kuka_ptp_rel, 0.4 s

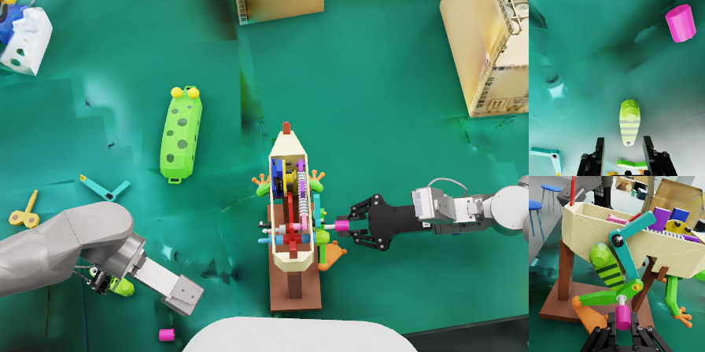R joints 65 50 -111 -69 57 -48 43, 412 -97 83, 6 97 -25, 97 0 23, 17. L joints -104 52 135 -116 5 37 -59, 369 289 51, 17 26 -95, -88 48 -3, 46. Camera 7 -6 1010, 48 3 -88, -4 -100 -6

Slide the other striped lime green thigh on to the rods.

R: PTP_REL {A1 -0.10, A2 -0.03, A3 0.19, A4 -0.01, A5 -0.09, A6 0.07, A7 0.00}
R: GRIP(0.2)
L: PTP_REL {A1 1.39, A2 0.41, A3 -1.31, A4 0.03, A5 1.85, A6 -0.10, A7 -1.68}
L: GRIP(46.4)
